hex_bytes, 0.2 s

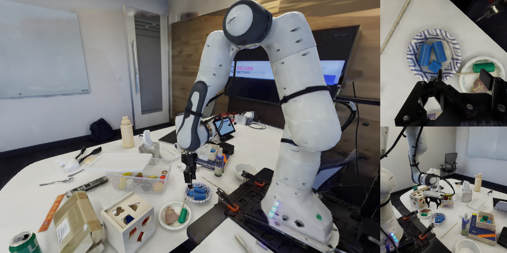R 30 532 665, 16 98 -10, -24 -6 -97, 72. Camera 658, 1 34 94, 100 -3 0

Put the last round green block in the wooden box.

7E291980D81C8007EF2F0
